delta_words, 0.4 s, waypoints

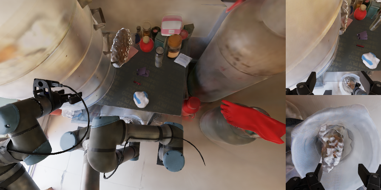R -228 1261 -13, 0 100 0, -63 0 -78, 74. L -387 619 167, 8 87 49, 99 0 -16, 88. Camera 1573, -8 97 23, 100 8 0

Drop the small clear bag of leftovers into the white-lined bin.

R left 9 up 27 near 6 tipnear 3 ccw 5 open 14
